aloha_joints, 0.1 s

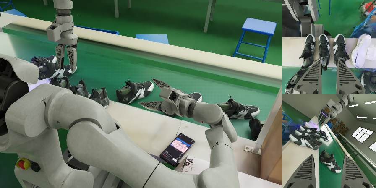R joints -118 -72 17 -103 34 34 47, 444 -180 169, 41 87 -26, 79 -20 57, 107. L joints -49 27 154 -74 -32 -74 -67, 434 224 200, -22 0 -97, -1 100 0, 57. Camera -315 -463 833, 71 30 -64, 38 -92 0
[-0.858, 0.471, 2.687, -1.286, -0.562, -1.287, -1.168, 0.47, -2.064, -1.263, 0.300, -1.802, 0.596, 0.588, 0.813, 0.89]

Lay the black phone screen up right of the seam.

[-0.867, 0.488, 2.696, -1.281, -0.555, -1.306, -1.175, 0.49, -1.641, -1.291, 0.020, -1.682, 0.566, 0.673, 1.008, 0.84]
